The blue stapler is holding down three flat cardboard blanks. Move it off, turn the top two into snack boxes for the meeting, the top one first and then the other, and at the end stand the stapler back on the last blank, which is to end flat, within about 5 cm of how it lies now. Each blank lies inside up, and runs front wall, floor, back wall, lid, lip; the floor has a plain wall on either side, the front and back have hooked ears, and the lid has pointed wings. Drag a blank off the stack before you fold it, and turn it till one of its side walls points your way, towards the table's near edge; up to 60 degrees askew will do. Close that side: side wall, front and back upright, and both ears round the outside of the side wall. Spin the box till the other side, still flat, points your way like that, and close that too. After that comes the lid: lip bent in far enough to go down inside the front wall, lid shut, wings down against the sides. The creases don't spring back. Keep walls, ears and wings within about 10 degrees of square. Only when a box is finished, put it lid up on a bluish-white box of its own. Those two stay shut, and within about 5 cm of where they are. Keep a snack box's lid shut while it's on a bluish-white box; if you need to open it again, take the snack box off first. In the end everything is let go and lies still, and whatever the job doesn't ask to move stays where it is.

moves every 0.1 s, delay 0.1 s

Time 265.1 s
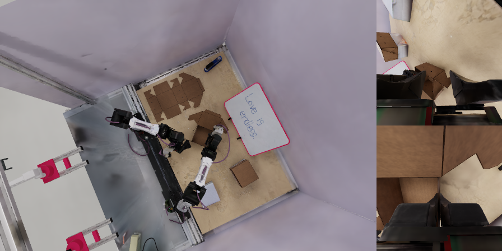C584 R542868259520582553593501464003 L496856245541572444428563528069

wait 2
L508500508500501501500
L515501516500501502500
L522502524500502503500
L524502529500503504500
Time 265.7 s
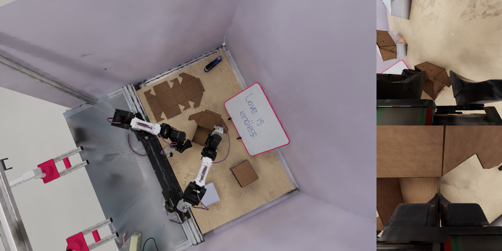C584 R542868259520582553593501464003 L499857247541573445426562527069

L521502526500505507500
L520501523501507510500
L511504517502507515500
L504507514503507518500
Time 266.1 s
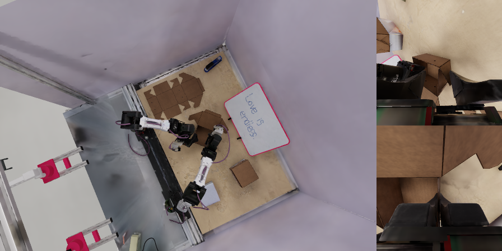C584 R542868259520582553593501464003 L509857256536577446421556527069

R500500500499500500514 L493513511505506523500
R500500500499500500514 L487517509506505526500
R500500500499500500530 L485519509507503526500
R503494505503500499519 L482519510508502526500
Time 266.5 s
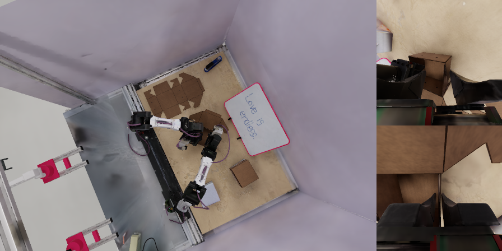C584 R540871257518585550593501463018 L513858258519584448414540532069

R506472508510500501513 L480517509507502524500
R507456507514500505500 L480514506507502522500
R507452506515500505500 L481511504505502517500
R506440502517501507493 L481510503505502515500
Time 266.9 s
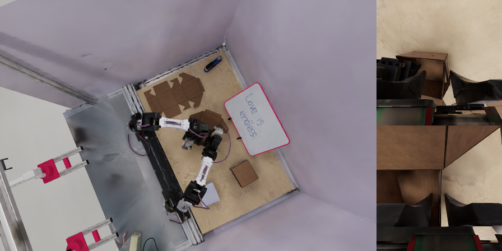C584 R540870256515585550593505464034 L513862260504589454408521534069

R502433499518501508493 L482509503504502514500
R498437497517500509494 L485508502504502513500
R492442488515500510481 L487508505503501512500
R487448480514500511481 L487508507503501512500
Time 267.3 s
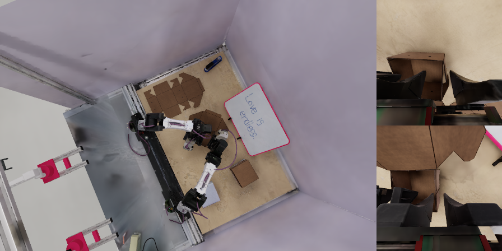C584 R543858255511580559592515463027 L513864261496590457407513535069

R483455476512500511487 L487508509503501511500
R485462482510500509491 L490507511502501510500
R489469490509500506492 L491507515502501509500
R492479497507499503500 L490504514501501508492
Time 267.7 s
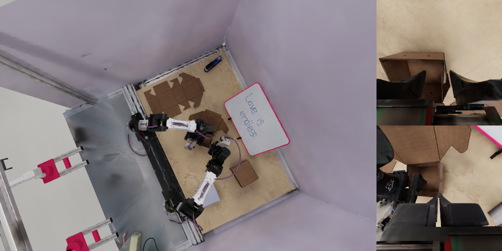C584 R540846248504575566589527464002 L513866262490591460407505535069

R494487498505499502500 L489503513501501506492
R497487500504500501500 L488502509500501505494
R498486501504500500500 L488501506500502505500
R499486501505500500500 L488501506500502505500
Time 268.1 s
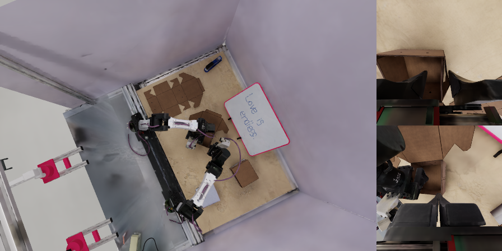C584 R538846247502574567589530465000 L513867264488591460406503535062

R499485501505500500500 L489501506500502504500
R500486502505500500500 L490502505500501504479
R501488502504501499500 L493502504500501503479
R501493502 L495502502500500502485
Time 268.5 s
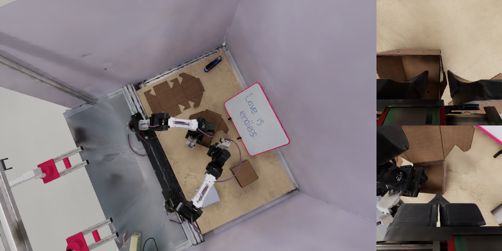C584 R538843247501573569589531466000 L511867265485591461407501536049

R501498502 L497502500
R501501502 L498502499
R501502502 L499502500
R501501502 L499502500
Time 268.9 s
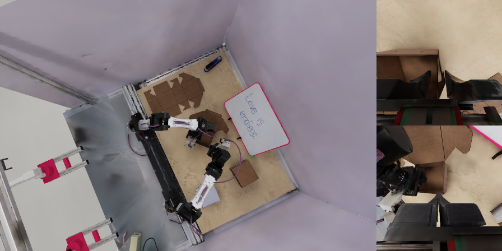C584 R538842247502571570588532465000 L511867265484591461407500536041

L499502500500500500479
L499502500500500501479
L499502500500500500485
hold
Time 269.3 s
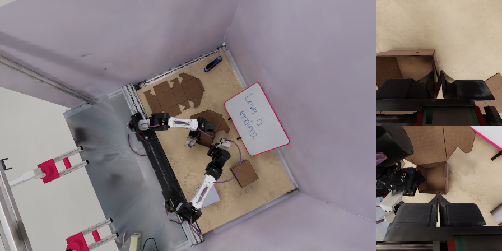C584 R538841247502571570589531466000 L510867265484590461407499536021

hold
hold
L502498499
L502498499500500499479
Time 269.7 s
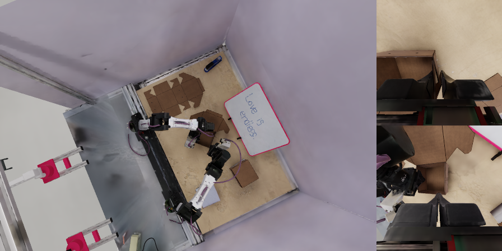C584 R538841247502571570589531466000 L510868265483590461407498536020

L502498500500500499479
L502498500500500499488
hold
hold
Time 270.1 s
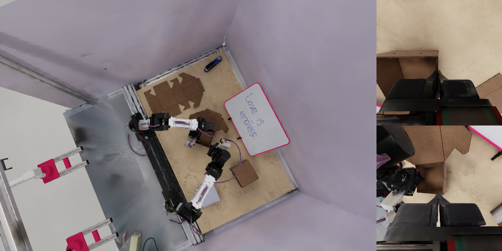C584 R538841247502571570589531466000 L510868265484590461407499537003

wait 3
L500498500500499500514
L500498500500500500509
L500498500500500500508
hold
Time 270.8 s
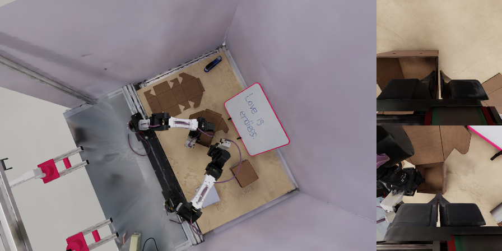C584 R538842247503571570589531465000 L510868265484590461407499537013

hold
hold
hold
L500499500500500500519
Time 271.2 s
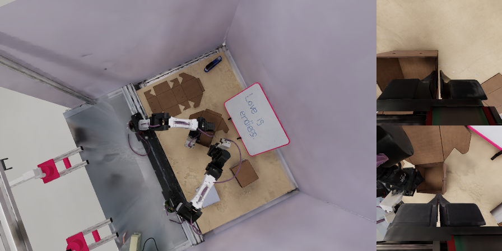C584 R538842247503571570588531465000 L510868265484590461407499537013

L501498500500500500519
L499484499500500496514
L498469499501500493500
L498466499501500492500
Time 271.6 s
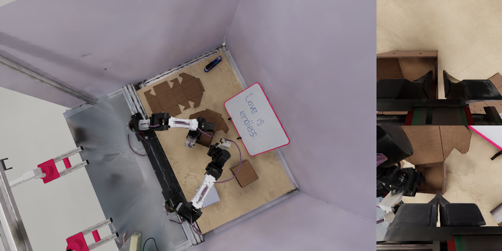C584 R538842247502571570588531465000 L510867265484590461407499537031

L493457498501500488500
L488457497500499486500
L482471498498494486500
L483483499495491485500
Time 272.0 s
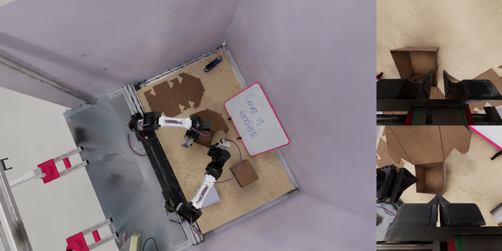C584 R538842247502571570588531465000 L509855266494592461407509536031

L485494500490486486500
L489499501486482486500
L492499502483480485505
L494497501482479485505
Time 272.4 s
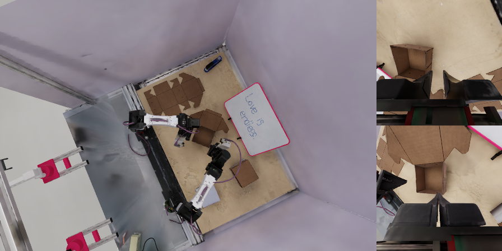C584 R538842247502571570588531465000 L498851268509590457405521522032

L496494499480479485505
L497493499479479486500
L498494500478480487500
L498494501478480489500
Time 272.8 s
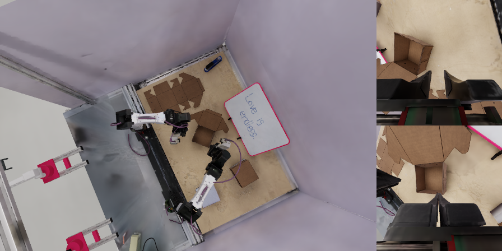C584 R538842247502571570588531465000 L493851270527582450405531500037

L501493503478481490500
R500499500 L503492504477482492500
R498498500 L505491506476483494500
R497497500500500498500 L506492507476484496500
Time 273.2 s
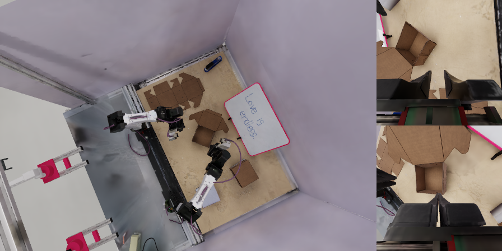C584 R538842247503571570588531465000 L489850274546569445411534469037

R495496499 L506492507475485498500
R493494499500500496500 L506492506475486499500
R490492499500500495500 L507492506474486500500
R487489499501500494500 L507493507474487502500
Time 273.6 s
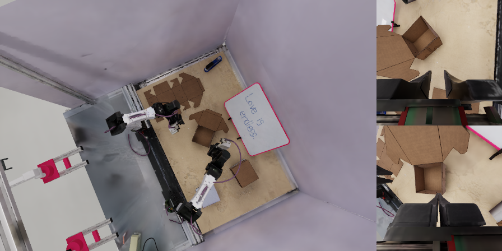C584 R539842247504572570588530464000 L489849278555560442418526449037

R486486497501500493500 L507495507473488503500
R486485496502500493500 L507497508473488504500
R486485497502501492500 L508495508473488504500
R486487497502501492500 L509494509473489504500
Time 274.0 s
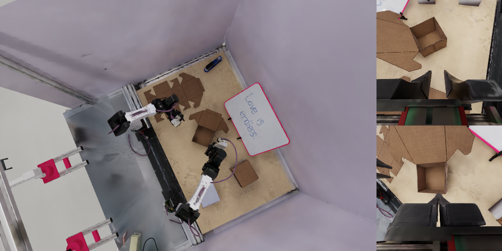C584 R535840248507572569590525465000 L490848283564549440429506430037

R486487497502501492500 L509494509473489504500
R487486498502501492500 L510494510473489504500
R488485498503502491500 L511491511474489504500
R488485498503502491500 L511490512474490503500
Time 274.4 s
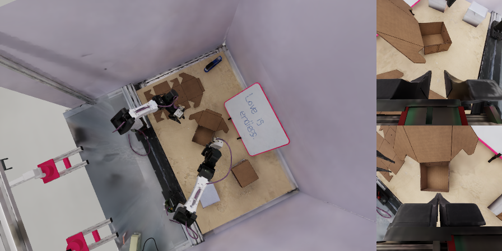C584 R531837248511571569592519466000 L491848287569540440441482421037

R487486497503502491500 L511491513474490504500
R488485497503502491500 L511490514475490504500
R488486497503502491500 L512489515476490503500
R489486497503503491500 L512489515477490502500
